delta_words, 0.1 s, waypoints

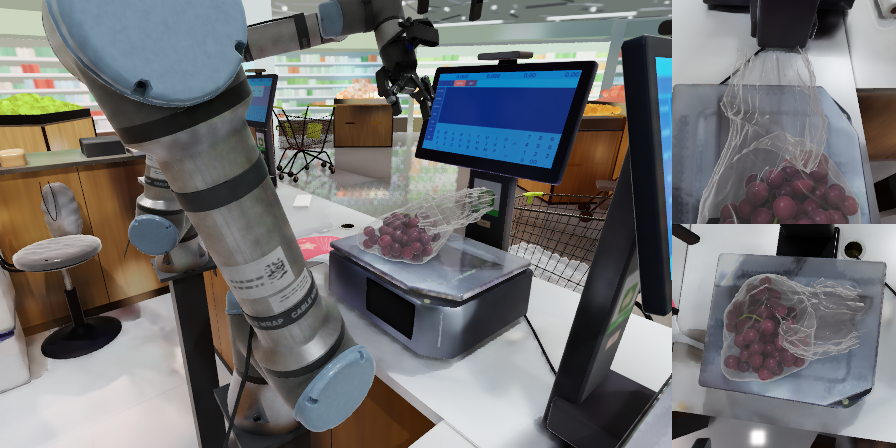R 168 -88 651, 6 94 33, 68 20 -70, 87. L 168 75 869, 19 85 -50, -83 -14 -55, 87. Camera 522, 0 35 94, 100 1 0

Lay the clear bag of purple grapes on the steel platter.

done
